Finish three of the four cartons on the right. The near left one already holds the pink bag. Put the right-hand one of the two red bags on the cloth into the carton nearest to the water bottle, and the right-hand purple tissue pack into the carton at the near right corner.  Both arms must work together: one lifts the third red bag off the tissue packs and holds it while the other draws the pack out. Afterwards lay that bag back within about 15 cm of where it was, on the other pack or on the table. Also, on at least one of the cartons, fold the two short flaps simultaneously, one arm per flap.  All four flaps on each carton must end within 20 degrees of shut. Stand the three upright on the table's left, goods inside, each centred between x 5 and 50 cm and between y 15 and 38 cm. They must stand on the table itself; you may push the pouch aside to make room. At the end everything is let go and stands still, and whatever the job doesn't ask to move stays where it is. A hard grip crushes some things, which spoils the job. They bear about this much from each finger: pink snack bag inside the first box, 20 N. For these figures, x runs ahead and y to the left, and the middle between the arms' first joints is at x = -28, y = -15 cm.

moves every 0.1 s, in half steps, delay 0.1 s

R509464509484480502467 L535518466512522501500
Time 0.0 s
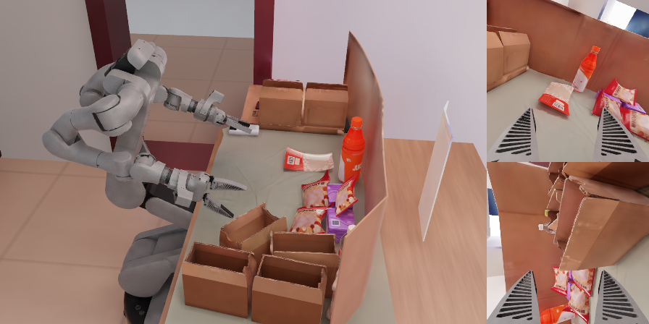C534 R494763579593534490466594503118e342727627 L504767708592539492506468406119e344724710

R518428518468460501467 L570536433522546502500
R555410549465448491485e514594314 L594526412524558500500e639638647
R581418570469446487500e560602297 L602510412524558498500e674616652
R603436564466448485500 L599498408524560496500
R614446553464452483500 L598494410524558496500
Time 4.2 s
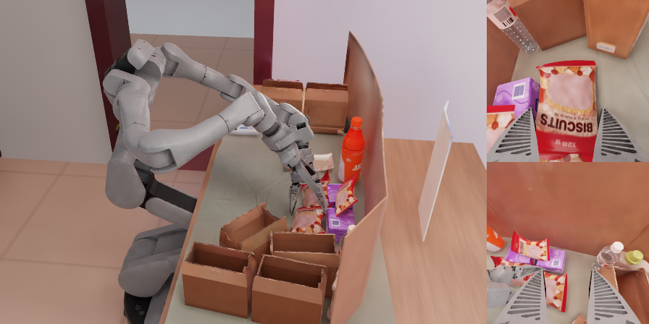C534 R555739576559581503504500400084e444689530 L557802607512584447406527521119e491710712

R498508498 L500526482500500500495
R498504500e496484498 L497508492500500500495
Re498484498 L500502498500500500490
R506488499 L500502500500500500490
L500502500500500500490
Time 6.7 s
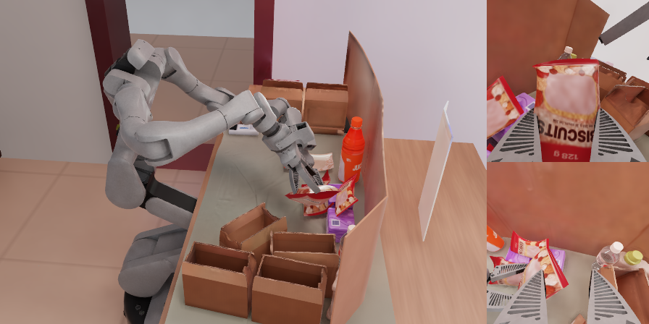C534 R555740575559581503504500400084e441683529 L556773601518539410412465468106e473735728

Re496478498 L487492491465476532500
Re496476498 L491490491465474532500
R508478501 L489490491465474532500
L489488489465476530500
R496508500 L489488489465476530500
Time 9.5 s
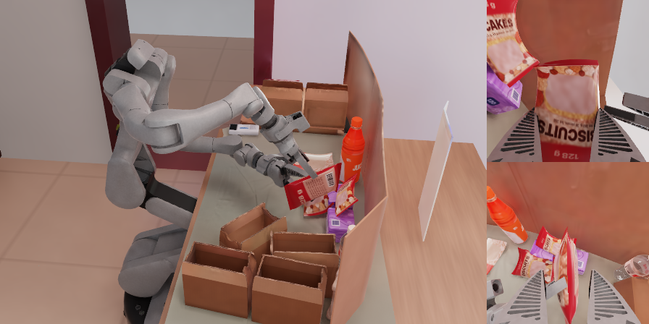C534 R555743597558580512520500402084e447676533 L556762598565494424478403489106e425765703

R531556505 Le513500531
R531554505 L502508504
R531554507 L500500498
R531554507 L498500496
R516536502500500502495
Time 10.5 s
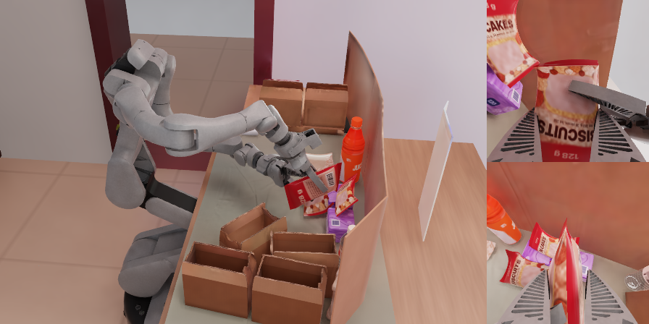C534 R565759600557581513520501402068e454682537 L556762599565494424478403489105e427764707

R500502498498500500490
R502500498498500500490
R502500498500500500490
R500500498500500500490
R500500500500500500490
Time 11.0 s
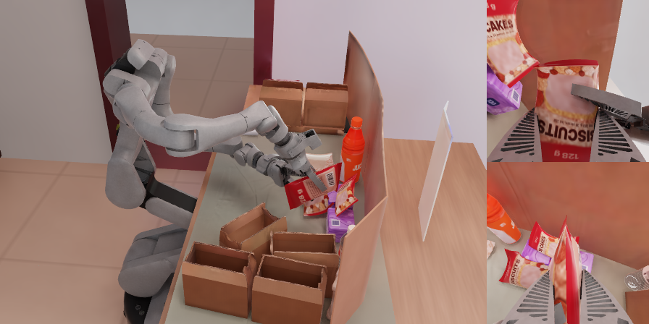C534 R565759599557581512520501402049e455682537 L556762599565494424478403489105e427764708

R500500500500500500490
R500500498500500500490
R500500498500500500490
R500500498500500500495
R500500500500500500495
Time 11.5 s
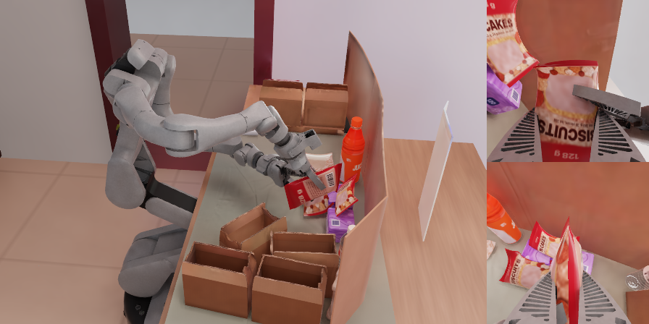C534 R565759600557581513520501402042e454682537 L556762598565494424478403489105e427764708

R500500500500500500495 L500500500500500500516
R500500500500500500505 L500500500500500500516
L500498500500500500510
L500494500
L500494500
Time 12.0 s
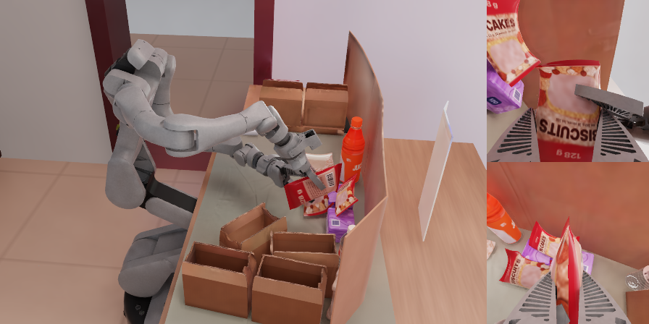C534 R565759600557581513520501402042e454682537 L556763598565495424479403488117e426765709

L500496500
L471500533
L442502566
L432516589510498501495
L428528588520498500495
R495470466497502506500 L451532593540496498490
R489440435495504515500 L473538597558496498490
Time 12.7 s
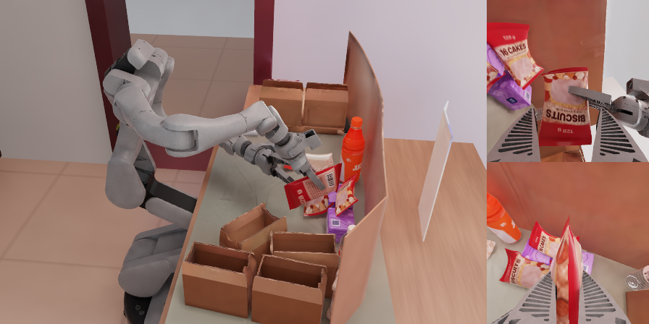C534 R564759598556582512520501402042e455681537 L545762617567500426476405479111e412765719

R490416423494506519500 L490528599562496496490
R487410427490508521500 L496524599562494496490
R482416423488514521500 L500524604562494496490
R478426420486518521500 L503522610562494494490
R475446412491522513500 L507526616562494494490e524486538
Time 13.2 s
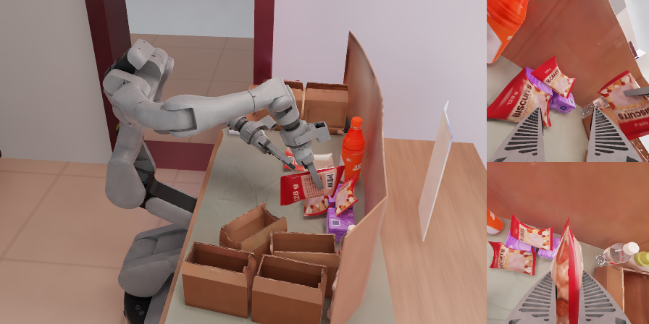C534 R558743577539592500511496401042e457669541 L543769644572535440477431432089e411761734

R475460410496524502500 L508528618562492494490e526484538
R472480402504518498500 L512532621563490492490
R476488402509512493500e435504452 L514534625563490490490
R480500397509506493500e444512459 L512536623563490492490
R486498399510502495500 L510538620564492494490e524462558
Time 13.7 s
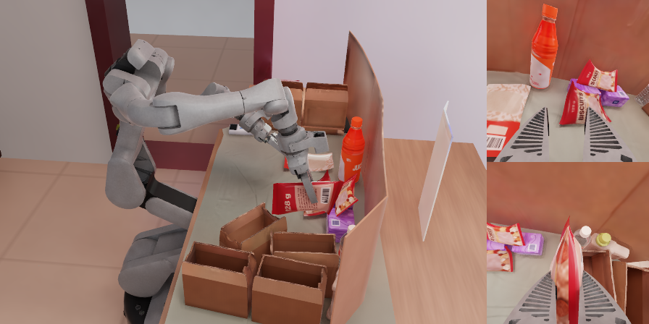C534 R551739552536593494496495400042e451666537 L546776674579554471480478405067e416756745

R491508412508502499500 L507522572538496496490e516470545
R491524427506502501500 L505508532514498499490
R495520452 L501504512502498500490
R495514468 L501504508502498500490
R499504488e502490504 L501506508502498500490
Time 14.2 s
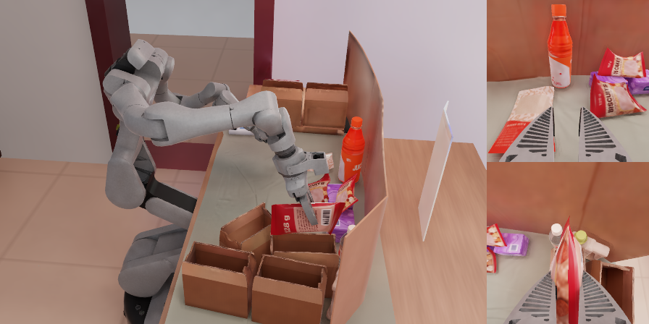C534 R550741532537593497495499400042e447671533 L547779686581557484482499402046e419752752

Re500486504 L501506510502498500490
R510486503 L501506506502498500490
R509488505 L500504504500498500490
R504494504 L500502504500500500490
R504494504 L500502504500500500490e503494506
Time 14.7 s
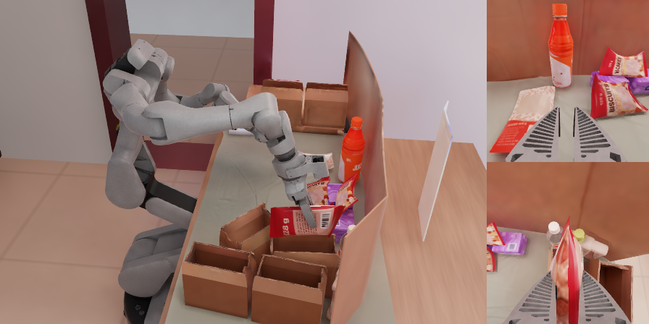C534 R549742531537593498495500400042e446670533 L547780686581557485482500402024e419751752

R504496504 L500500502500500500490
R502498504 L500500498500500500492
L500500496500500500494
L498500498500500500495
L500500500500500500495
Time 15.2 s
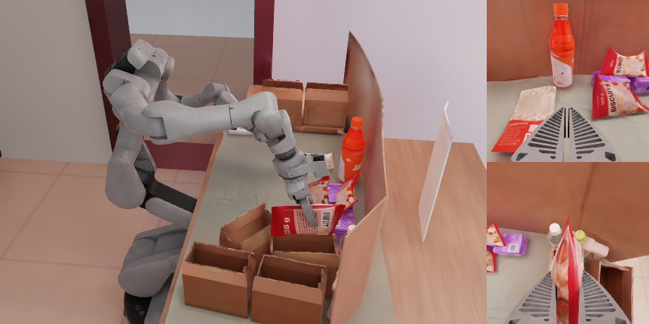C534 R550741531537593498495500400042e446670533 L547780687581557486483500402003e418751753

hold
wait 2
R500530500500500502500 L500528500500500500505
R500560500 L498556498
R496576496 L496574502
R494574497 L496574504
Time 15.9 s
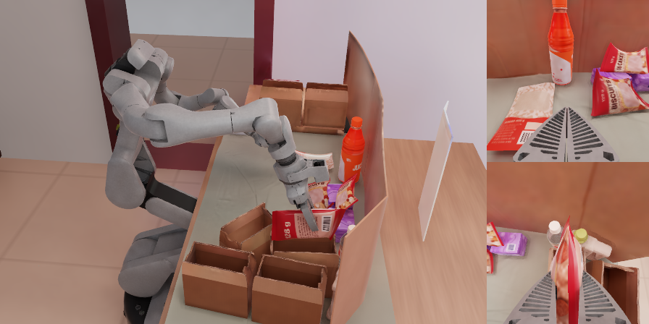C534 R550748532537593498495500400042e446673532 L547787686581556485483500402000e417750754

R496570498 L496574504
R496570498 L496572504
R496570498 L497568512502498502540
R494570499e494516497 L500564520502498500540
R494564499e496514496 L506538540500496500540
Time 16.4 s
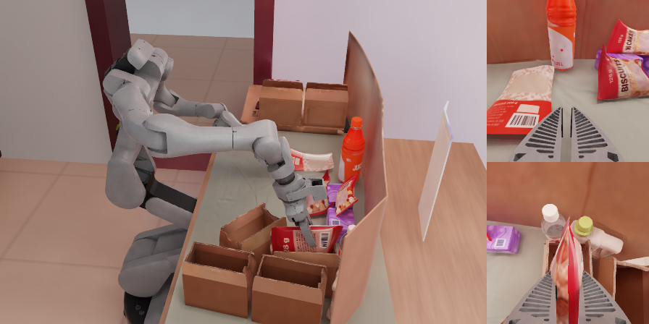C534 R550765532537593498495500400042e444679531 L547804687581557486483500401025e413749756

R502546500 L508516558500492500524e482498504
R500548502 L512506559500492500513e482498502
R496556500 L510508557502494502500
R494558501 L514506561502494502540
R494556503 L516508557500496500540
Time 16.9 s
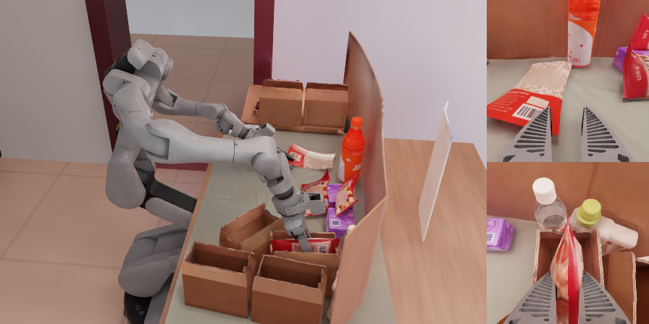C534 R550777532537593498495500400042e443683530 L550807701582557491489500401068e410747757

R494556503 L520508556500496500532
R496556502 L522506556500498502515
R496556502 L523504554500500502507
R494556503 L527502554
R494536499498500502517 L531502551
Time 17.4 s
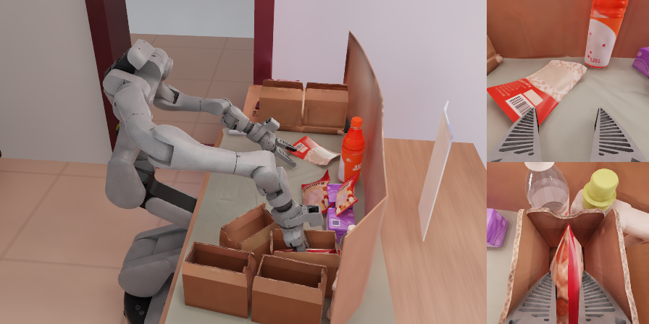C534 R550789533537593498495500400042e443687530 L556809715582557493491500400108e411744761

R496516498498500502517 L533500553
R498506498500500500511 L537500551
R496506498 L539500548502502498500
R494468499 L543498546
R494430499 L547498548502504500500
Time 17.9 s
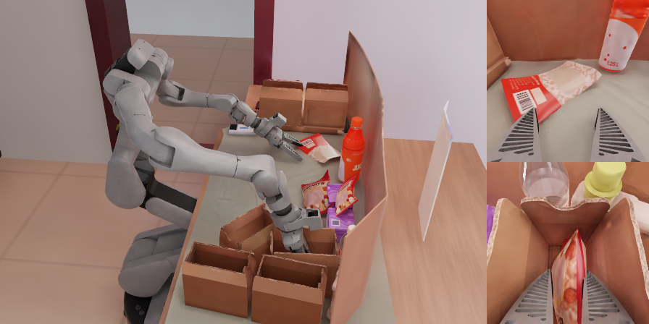C534 R549791533537593498494500400056e443688530 L564809726582557491490499400109e416741764

R500402500 L552496539
R502396502e500478500 L554496533e542500494
R502398502e502478502 L553496523e541504490
R492410501 L550498515
R498402498 L547498509
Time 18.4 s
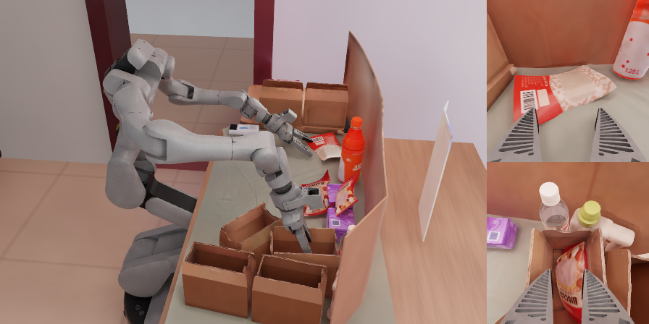C534 R548770533536593498495500400056e442682530 L577809734581557491489500401109e426739764

R502396500 L547498509
R501438532492474499500 L549496507
R500478562486450497500 L549496507
R473510595490440505500 L499462512504510500495
R451524609495440511500 L451430517506518499495
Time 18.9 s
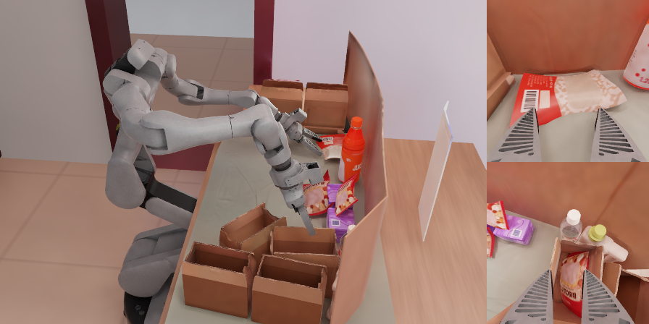C534 R547755541537593501518494402056e443676531 L587807736581557490488500401108e436736763

R424514602500448516500 L452428519516536498490
R407498592502454518500 L467442511524552498490
R396488571501464512500e463478488 L499430526530554495490
R390488561501470510500e450482483 L517426524532554495490
R395478559500476504500 L543398526526542499490
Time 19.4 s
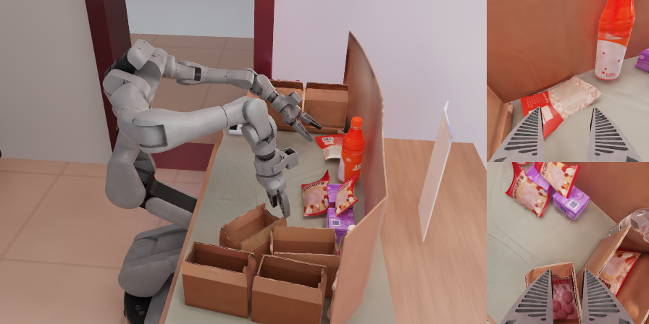C534 R525758565521597514557499418056e439674529 L579791738574559467450515414089e434718774

R391486555498478502500 L561372528519530506490
R433494531500488502500 L547358552499500514490
R489486507 L527350572482472520490
R502496498 L486396566482476518490e503462506
Re492474501 L464426558487490511490e485474510
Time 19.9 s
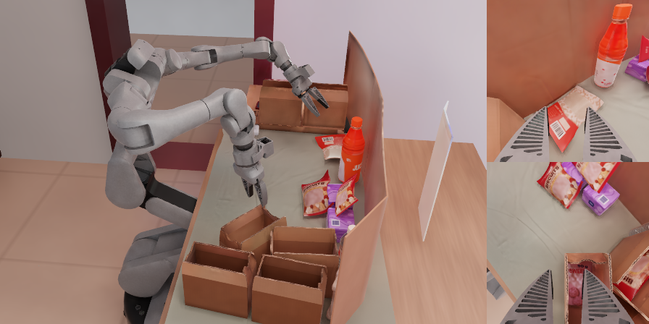C534 R509756574517597516567501425056e430673526 L585764748563568462442508419067e448701774

Re490468503 L462466546493494509490
R518476502499500494500 L474480537495494507490
R504492502 L483492516496498504490
L495498507500500502490
L498500500500500500490
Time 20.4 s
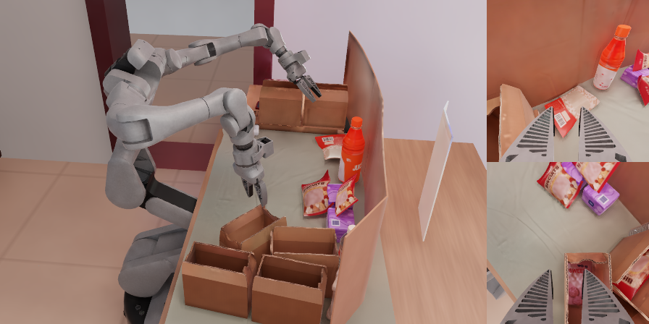C534 R509756573517597516566500425056e430670527 L579755756561569461446501416045e445696776

L498502500500500500490
R504498502 L498502500500500502490
L498500498500500500490
L500498502500500500490
L498504500500500502490
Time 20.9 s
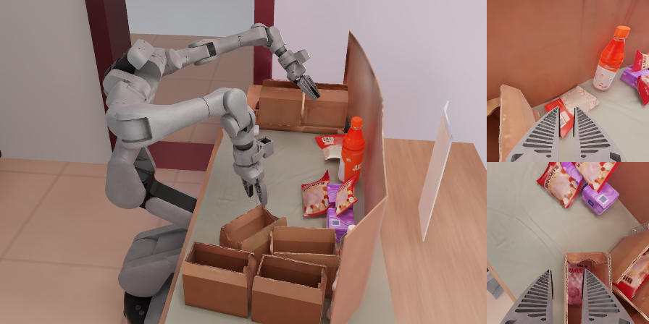C534 R509756573517597516566500425056e429669527 L579755756561569461446500416023e445696776

L500500500500500500490
L500502502500500500492
L500502502500500500494
L500500500500500500495
hold
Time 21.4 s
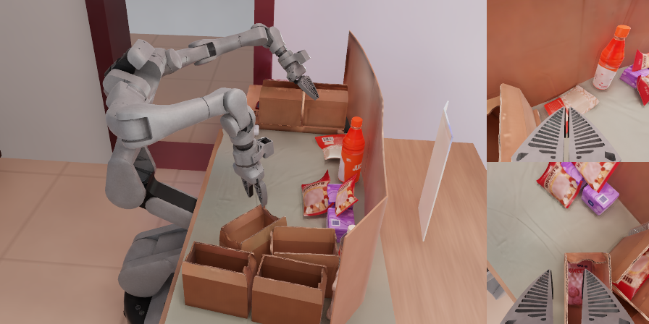C534 R509756573517597516566500425056e429669527 L579755756561569461446500416002e445696776

hold
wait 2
R498530500
R496560502502498498500
R490554505
R494544501e492502499
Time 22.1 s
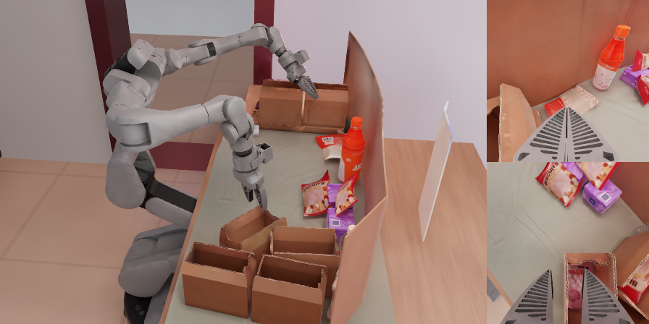C534 R509762574518597516567500426056e428672526 L579755756561569461446500416000e445696776

R496548500e496494500
R508538503
R503544506
R492552505
R492556503
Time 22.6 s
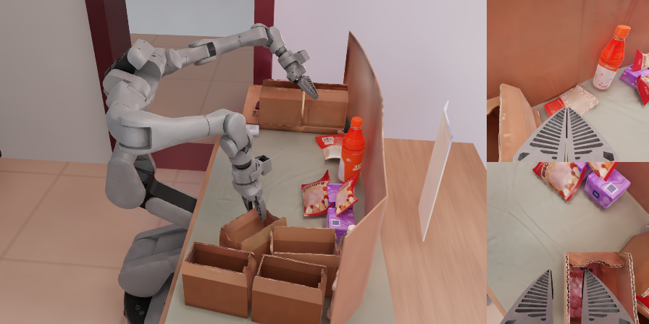C534 R508774574518597517567500425056e427673526 L579755756561569461446500416000e445696776

R494556501e506496501
R494552501e508492503
R508520501
R502508502500498500460
R496506500498498502460
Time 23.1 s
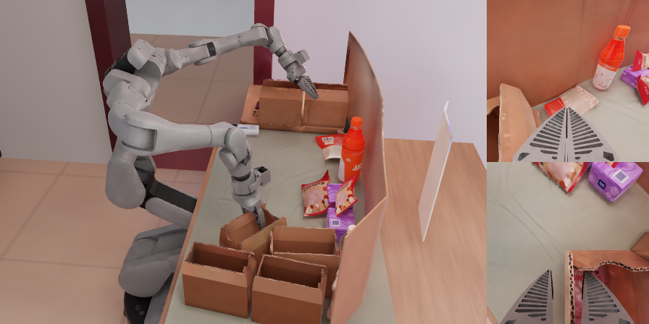C534 R508784575518597517567500426047e428674526 L579755756561569461446500416000e445696776

R496504498498500500463
R498504500500500500487
R496502502500500500493
R496502500500500500493
R496502500500498502493
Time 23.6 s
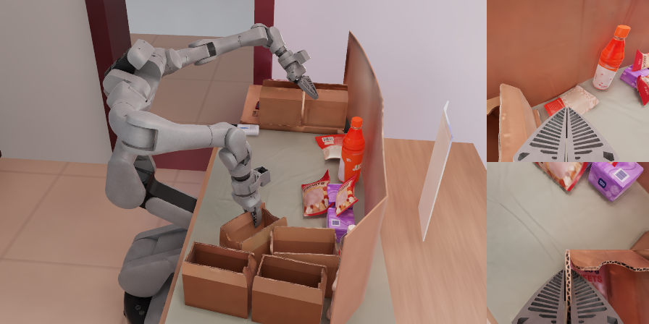C534 R508785574518597516567499426008e428674526 L579755756561569461446500416000e445696776

R496488500
R500472498
R502462498
R502456502
R502470504
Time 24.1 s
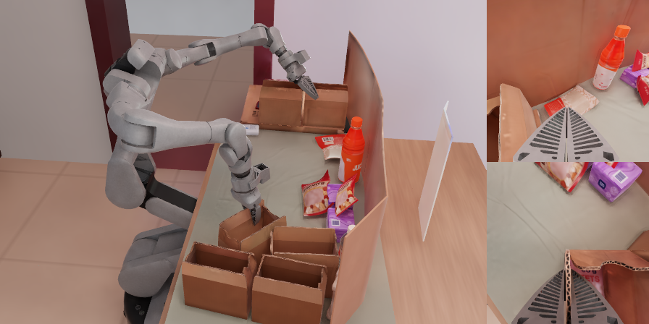C534 R507780574517597516567500426007e428672526 L579755756561569461446500416000e445696776

R504486504e498484502
R502494504e498486502
R504494502
R500496504
R500498502
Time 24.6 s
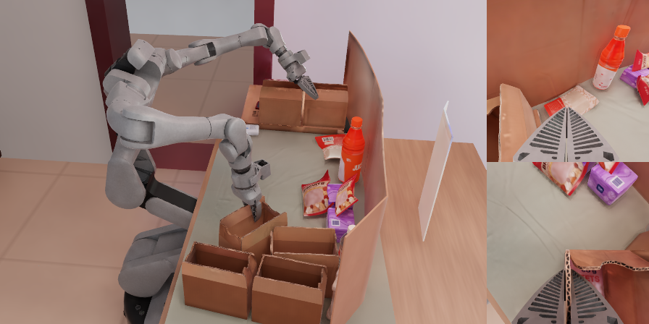C534 R507778574517597516568500426007e428669526 L579755756561569461446500416000e445696776

hold
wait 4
R502488544498494498494
R503474586496488496494
R499490609496484498494
R497508609494486499494
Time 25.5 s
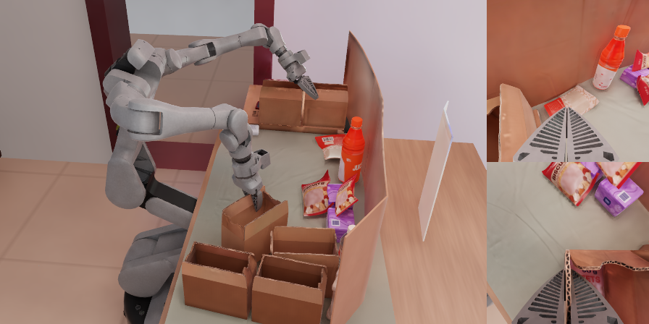C534 R509773586519597516571498429007e434665529 L579755756561569461446500416000e445696776

R495516611496486498494
R495518613496484500494e583492550
R495516613498486500494e584500556
R487522610498488502494
R491514611498486500494
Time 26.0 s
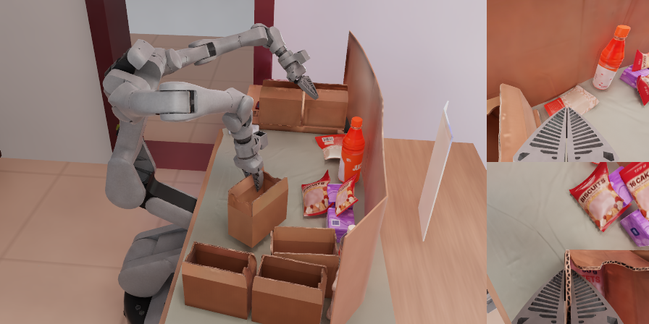C534 R509775615519597516578495438007e454659542 L579755756561569461446500416000e445696776

R493508613500486500494
R491506613500488500494e564508574
R491504613500488500494e560516576
R485506612500488502494
R485502612500488502494
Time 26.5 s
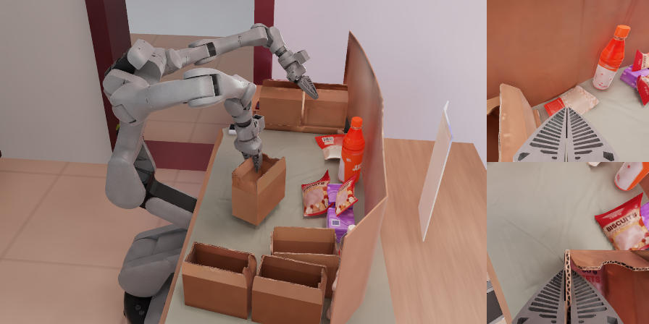C534 R509775644518597518584494447007e470658561 L579755756561569461446500416000e445696776

R489500614500486500494
R491502611498486500494
R497518589498488502494e532536579
R502532564498490502494e526550558
R501548528
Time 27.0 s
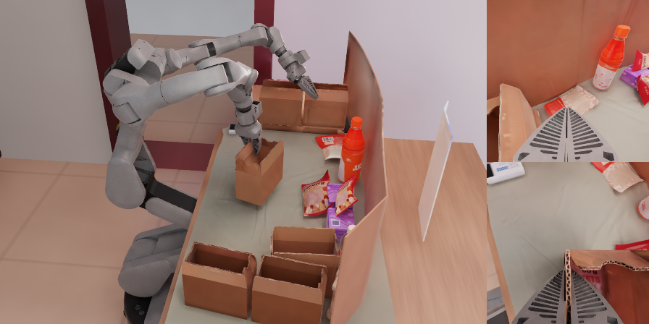C534 R509775670516597520589494455007e479661582 L579755756561569461446500416000e445696776

R495550511
R496540502
R500530496
R502516498500500500529
R502508498500500500529
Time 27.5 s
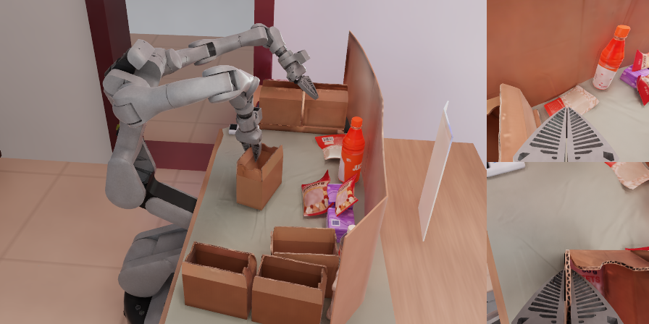C534 R509783673515597520590495457011e481668586 L579755756561569461446500416000e445696776

R500506498500500500520
R500506498
R500506498
R500506496
R500504496
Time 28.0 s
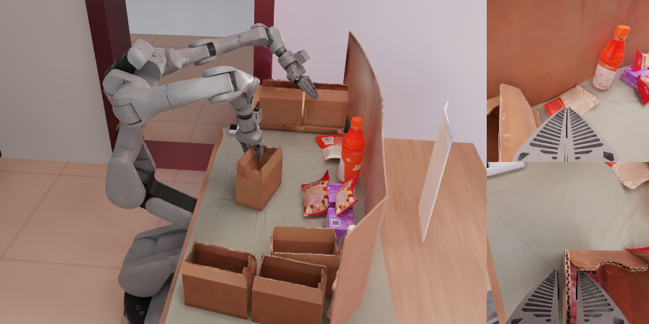C534 R509784673515597520590495457033e481668583 L579755756561569461446500416000e445696776

R487502475512500497500
R475502454523500492500
R470500441529502493500
R470498443531502493500e430558342
R468496445532502495500e407570348
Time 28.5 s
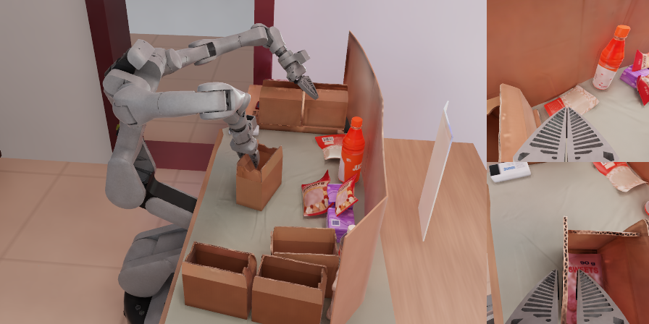C534 R505784664521591535591495458033e474673563 L579755756561569461446500416000e445696776

R464500443532502497500
R478500464518502498467
R493498489506504501467
R500496502502500500487
R500498502502500500494
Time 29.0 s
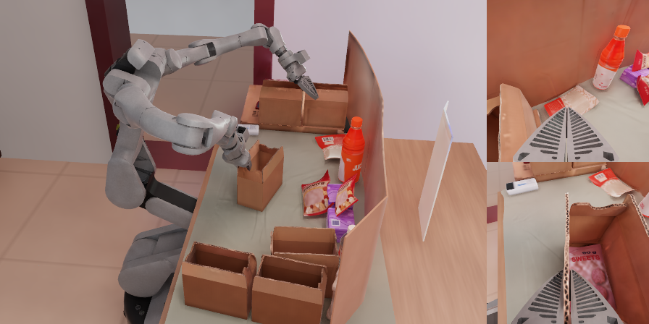C534 R500785655524584549590500457007e458683540 L579755756561569461446500416000e445696776

R500498502500500500494
R498498502500500500494
R500486500
R500474500
R502466500
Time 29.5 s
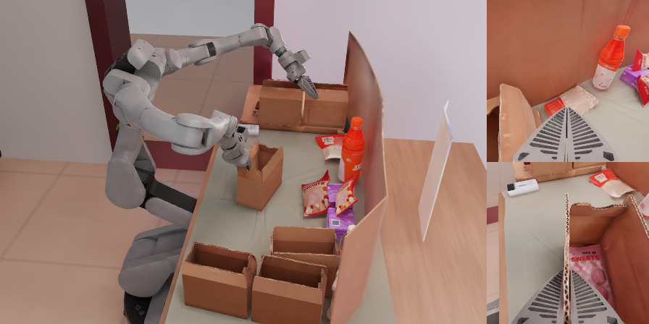C534 R500784655523584549590500457007e458683540 L579755756561569461446500416000e445696776

R504464502
R504474502
R504488502
R502494500
R502494500
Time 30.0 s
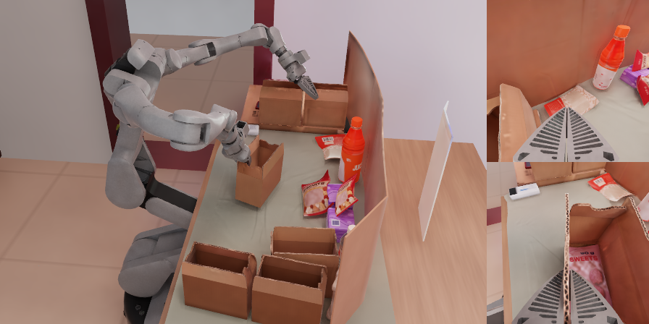C534 R500779655524584549590500457007e457680539 L579755756561569461446500416000e445696776

R502494502
R502494502
hold
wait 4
R523490532498494496494
R547478566497488492494
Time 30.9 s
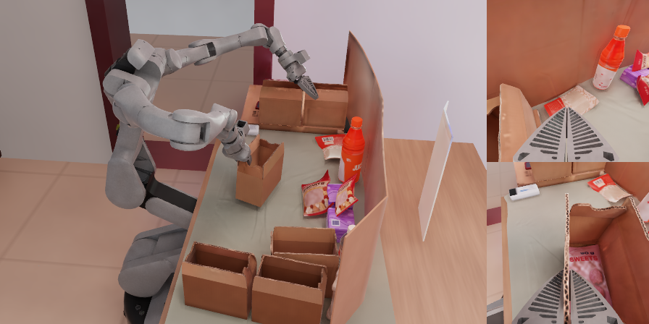C534 R501778656524584549590499457007e459679541 L579755756561569461446500416000e445696776

R558490583497488492494
R559506585496490496494
R557510589496492500494
R559510587496492500494e556526595
R559508585496494502494e546532594
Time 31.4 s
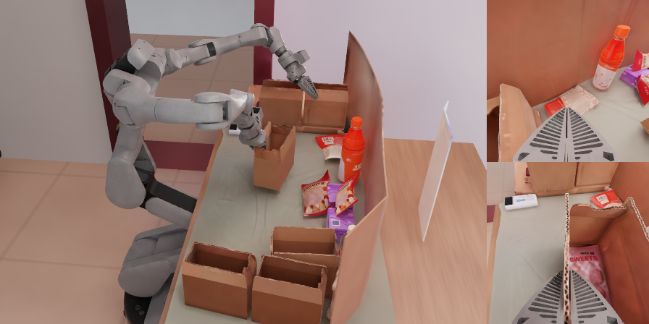C534 R517775677523584549594494465007e474676561 L579755756561569461446500416000e445696776

R558512581496494502494
R561506584498494502494
R563498586
R565496586500496498494
R565498586500494498494
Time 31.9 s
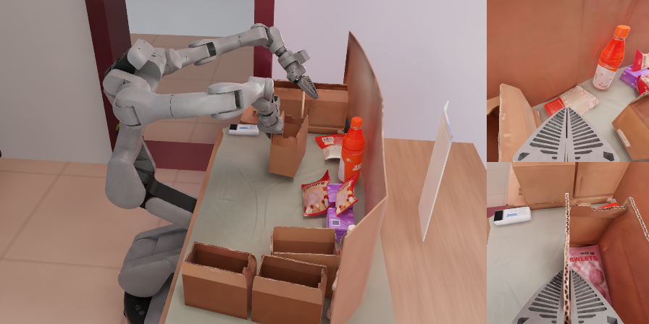C534 R533774698520585549595496469007e483681586 L579755756561569461446500416000e445696776

R562504576500494496494e500534600
R559512567499496494494e493542593
R543532546
R535542531502498498494
R519550512
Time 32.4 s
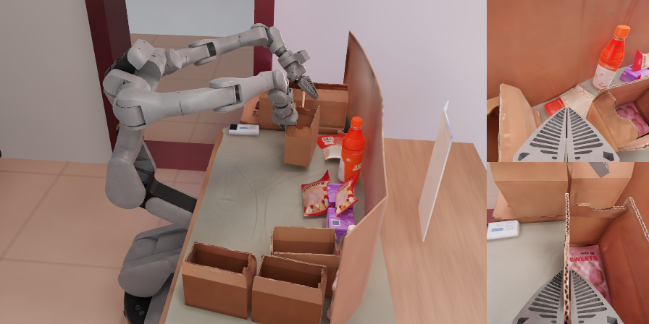C534 R548775715520584550596493473007e482688608 L579755756561569461446500416000e445696776

R504552502
R500542498
R504532496
R506520495498500498539
R505512493498500498539
